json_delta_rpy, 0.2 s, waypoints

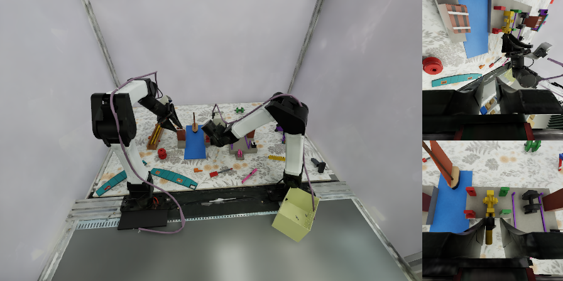R 316 -25 65, 88 -5 -48, -2 -100 7, 35. L 276 174 185, 10 -62 -78, 6 -78 63, 30. Camera -381 67 707, 73 -6 -69, -8 -100 0

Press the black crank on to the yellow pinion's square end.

{"right": {"position": {"x": -2.4, "y": 2.2, "z": -2.1}, "rotation": {"roll": 0.2, "pitch": 0.8, "yaw": 0.9}, "grip": 0.43}, "left": {"position": {"x": -0.7, "y": -0.2, "z": 0.1}, "rotation": {"roll": -0.1, "pitch": -0.2, "yaw": -0.3}, "grip": 0.36}}
